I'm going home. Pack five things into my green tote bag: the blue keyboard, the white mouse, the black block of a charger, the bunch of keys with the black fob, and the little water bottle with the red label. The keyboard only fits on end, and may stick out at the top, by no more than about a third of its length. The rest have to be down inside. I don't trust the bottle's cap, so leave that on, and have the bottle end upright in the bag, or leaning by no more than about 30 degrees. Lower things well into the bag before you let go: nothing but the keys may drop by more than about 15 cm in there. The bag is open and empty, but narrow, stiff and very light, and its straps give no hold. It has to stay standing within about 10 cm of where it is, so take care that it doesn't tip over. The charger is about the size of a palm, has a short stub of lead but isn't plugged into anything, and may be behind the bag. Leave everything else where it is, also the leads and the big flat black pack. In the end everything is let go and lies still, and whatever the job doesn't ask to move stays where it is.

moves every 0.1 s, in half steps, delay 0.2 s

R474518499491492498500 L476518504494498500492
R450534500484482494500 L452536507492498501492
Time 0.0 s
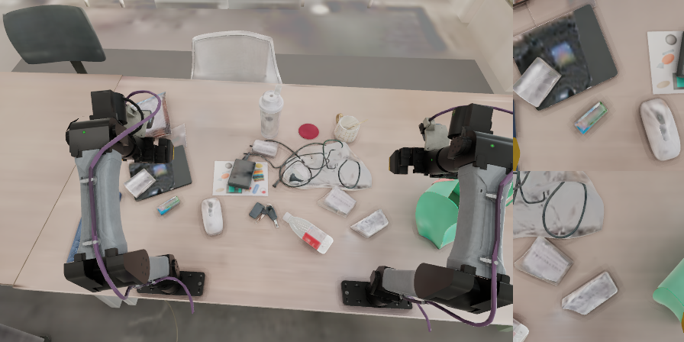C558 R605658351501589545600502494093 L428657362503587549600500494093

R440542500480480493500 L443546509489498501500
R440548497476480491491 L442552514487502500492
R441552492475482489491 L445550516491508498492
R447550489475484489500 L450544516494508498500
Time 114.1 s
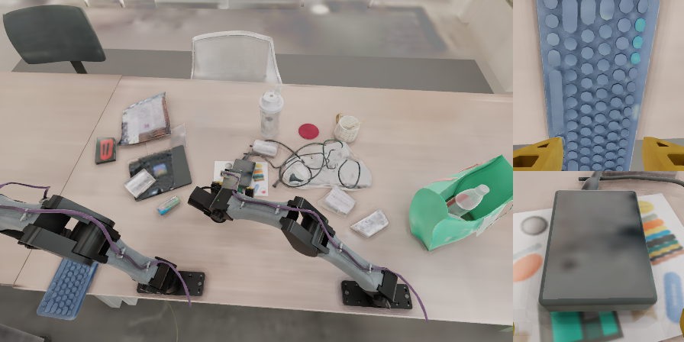C558 R483722372521555581597497477091 L359703313505600503600495492042

hold
R504512511 L501502493505492497500
R508524525498498499500 L502504486511482493500
R512534536 L505504481515472492500
R516544540495496496500 L508506478517466489500
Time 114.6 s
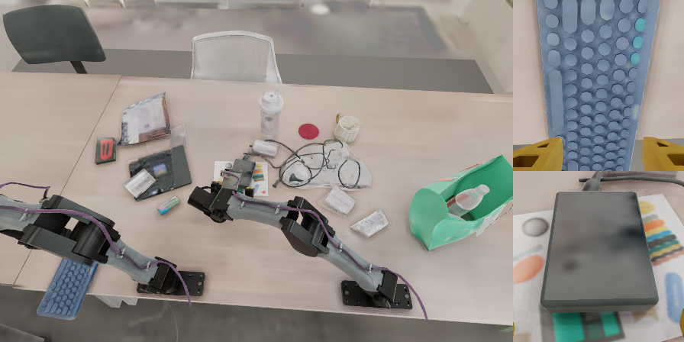C558 R482721372519555581597499477091 L359703312506600504600495493042

R527548543495496493500 L511508481519464487500
R528546542494496492500 L516508484520464488500
R520540532492496494500 L514506486520464488500
R520542529490496497500 L514504486522464490500
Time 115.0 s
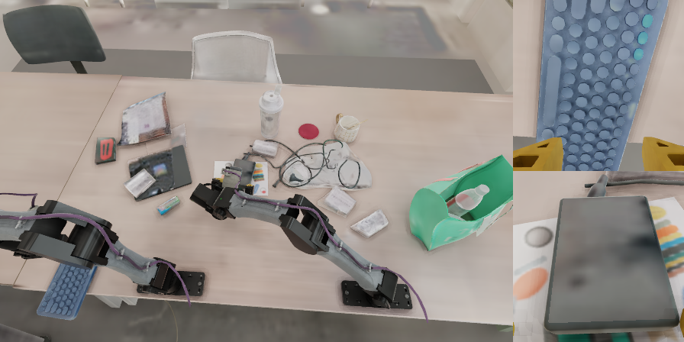C558 R483724377519553583598500478091 L359704307508599512599491509042

R519542524490498497500 L510498488522464492500
R516544516488496495500 L510498488522462492500
R512542505487496494473 L509496486522462492500
R510542503487496494473 L507494488522462495500
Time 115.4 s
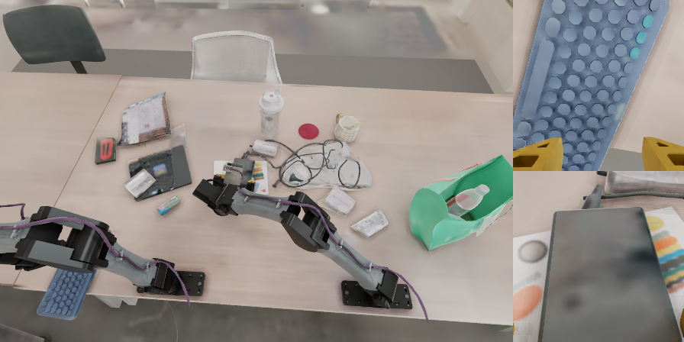C558 R484723380519552583597501477091 L360706303511597521595483526042

R510542503487496494480 L506494487522464495500
R509542502485496496493 L506494487522464495500
R507542501487496497500 L503494487522464495500
R507540498487496497500 L505494488522464495500
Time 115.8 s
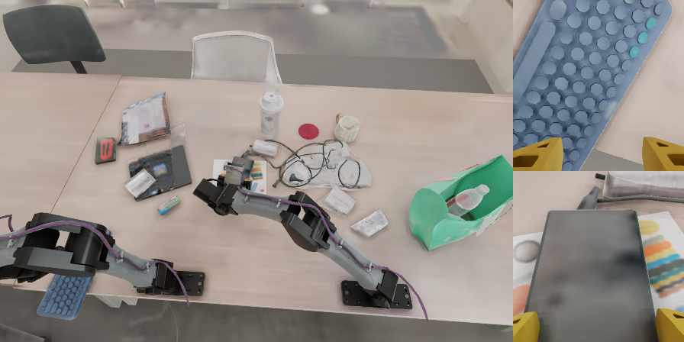C558 R484723381520551584597500477059 L361706299511594531588476541042

R505528497487496497500 L505494488521462497500
R507514495487496497500 L502494488523462498500
R511482493487496497500 L500492487523464498500
R512452492487496497500 L499492486523464498500
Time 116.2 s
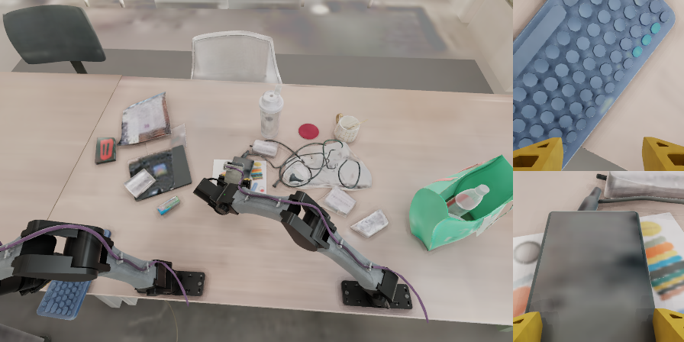C558 R484723381519551584597500478059 L363707295508591541577468555042

R512450492488496498500 L498492493517474501500
R531430497485496493500 L500494497516476500500
R550408503483498489500 L498492499516478500500
R567388507483498486500 L498492496516476500500
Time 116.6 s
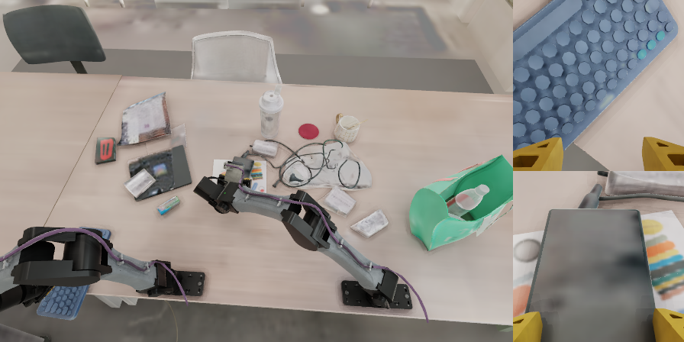C558 R484723381518555582598500479059 L363707292505588547569463562042

R560388506489500488500 L498492496513480503500
R563374506492498491500 L500494497514480502500
R565364500495498493500 L498494496514478502500
R574356499494496492500 L498492493514476502500
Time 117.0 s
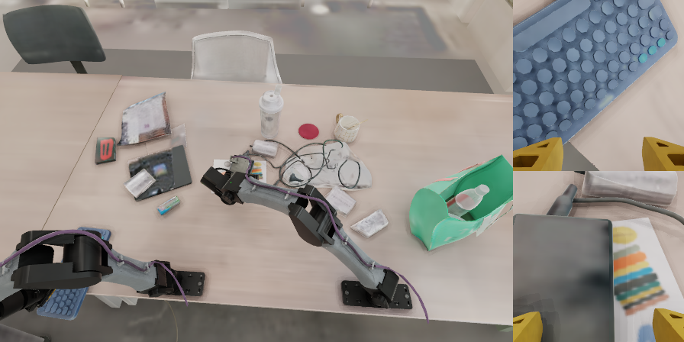C558 R492721384522563574597490479059 L364708291503586551562458567042

R558368499 L497492497512482502500
R543386499 L496490502510488503500
R549394497501498493500 L497490500510486503500
R565390497498496490500 L497492495513480503500
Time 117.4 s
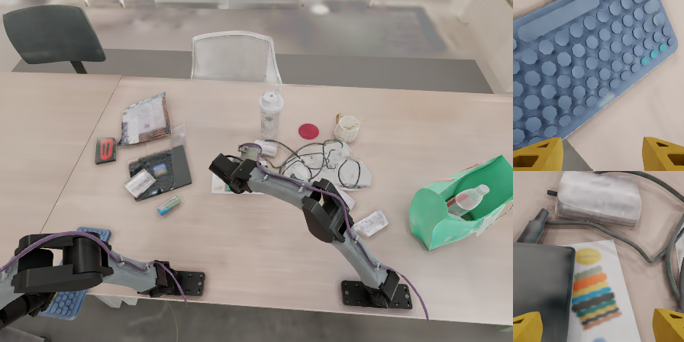C558 R500711386523566571597487481059 L364708289500584554556455570042

R584372503496496492500 L499494489516476500500
R570372504 L498492496512482502500
R550382500507498498500 L497492500510486503500
R550390493504496495500 L497494500512486502500
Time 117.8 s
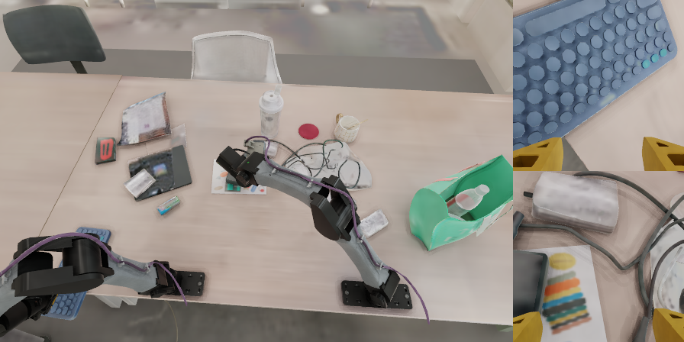C558 R508706387525570567597482483059 L364708287496582557549452573042

R567392488499494492500 L498494496513480500500
R583378488496494492500 L498496490516476500500
R573380494501496496500 L498496496513482500500
R553390492505498497500 L497496500510486503500
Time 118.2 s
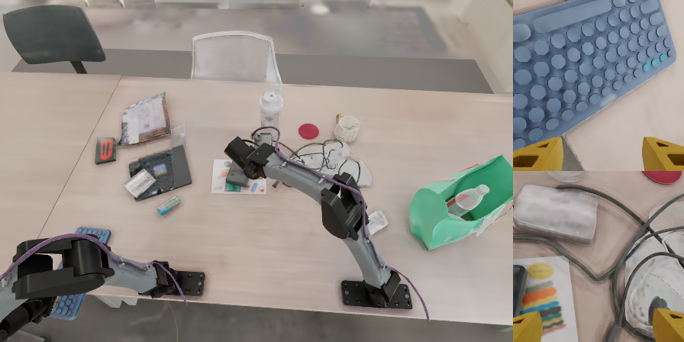C558 R514702388526573564596478486059 L365708285494581559543449574042

R556398487504496495500 L497496500512486502500
R570396485499494492500 L498496496513480500500
R588382488498494493500 L499496489516476500500
R581382490504496495500 L498496493513480500500
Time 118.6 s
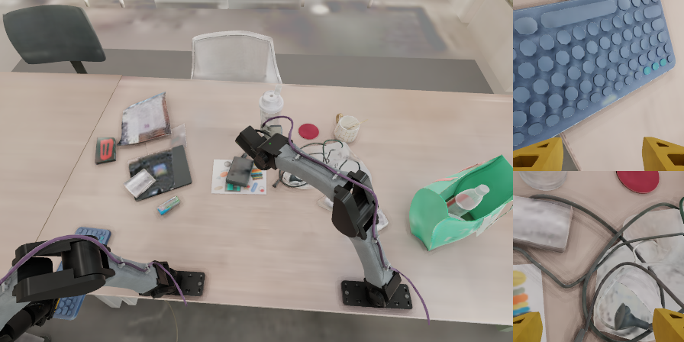C558 R521697389527575561596475489059 L365709284491579561538446575042

R584382484504494495500 L497496495513480500500
R582390477501492493500 L497496495514480502500
R590392474496490492500 L498498490516476500500
R579400477501492493500 L496498492514480502500
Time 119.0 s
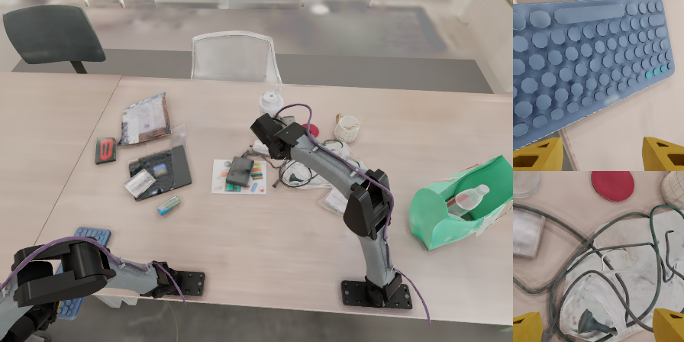C558 R532689390527576559596473491059 L365709282487577563530443576042

R583400473501492493500 L495498493514480502500
R582402467501490493500 L495500493516478500500
R592398465499490492500 L498502490517476499500
R579404467502492494500 L498500493514480499500
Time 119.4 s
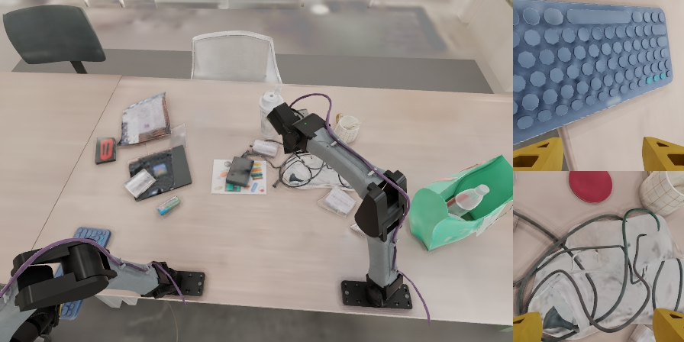C558 R542683391528579555595470495059 L366709280482574564523439576042

R580404463502492494500 L495502493514480499500
R582408459502490494500 L496502492517478499500
R591406454501490493500 L498504490517476499500
R577412458502492494500 L496504492514480499500
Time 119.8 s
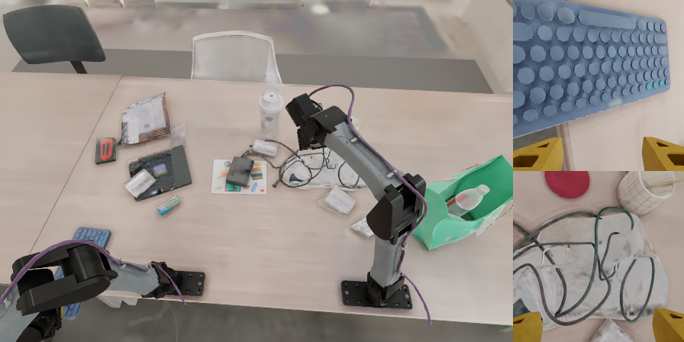C558 R553677389528581552595467500059 L366710278478572565515436576042

R575412454504492493500 L497506495515480497500
R576416449501490493500 L496506492517480499500
R587412445501490493500 L497508487518476497500
R576416449505492494500 L498506490517480499500
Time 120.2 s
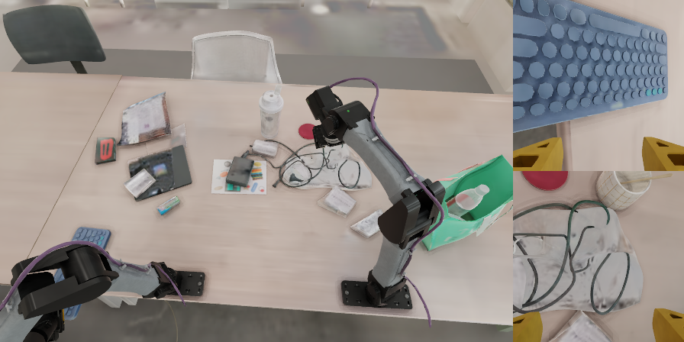C558 R564672387528582550594466504059 L366710276473571566507433574042

R574418442505492494500 L496508492517480499500
R572422435504490493500 L498510493518478497500
R583422432502490491500 L498512490518476497500
R570426438504492493500 L496510492517480499500
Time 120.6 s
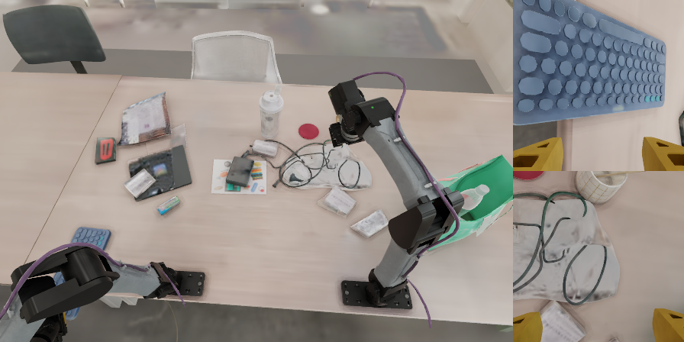C558 R577666384528583548593464508059 L367711273468568566498430571042

R565426435504490493500 L495510491517480499500
R566428430502488491500 L496510489518478497500
R577426424502490491500 L499512486520476498500
R563430431506492492500 L498512490517480499500
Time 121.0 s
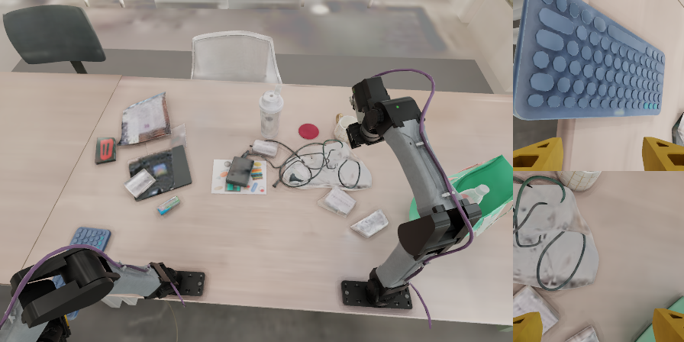C558 R585662380528584546592463511059 L367712271464566566491428568042

R557430425506490492500 L496512492517480499500
R557434423505490491500 L495512491517480499500
R571434416502492488500 L496512486520476498500
R556440424503492490500 L496510489517480499500
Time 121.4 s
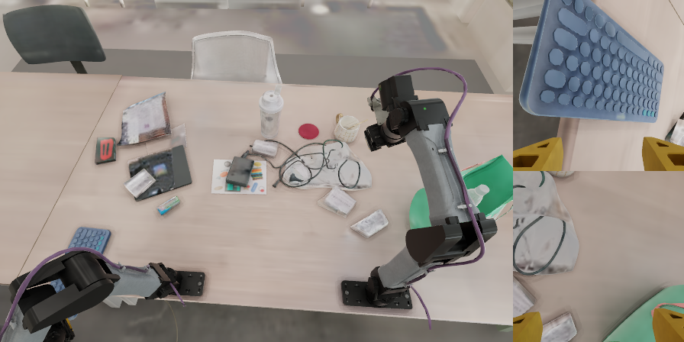C558 R598657373529585545591461514059 L368713269459564565483425563042

R550440419503492490500 L496512489517480499500
R548438415503490490500 L496512489517478499500
R560434407505492488500 L499514486520476498500
R545436418507492488500 L499512489517480499500
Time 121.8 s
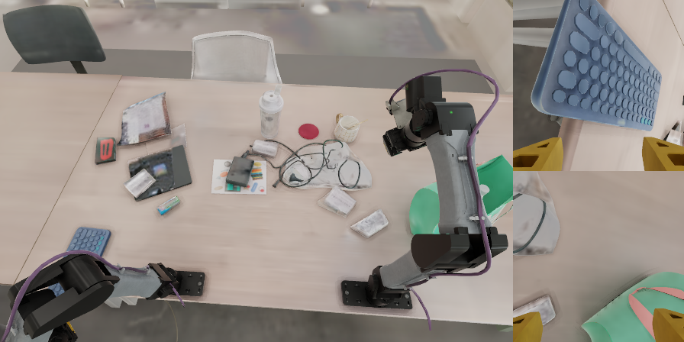C558 R608654366531586542590460517059 L368715266454562564476422558042

R539436416507490488500 L496510489518480500500
R539438413506490487500 L498512490518478500500
R550438403506492487500 L500512487518476500500
R534438416509492486500 L499510489517480501500
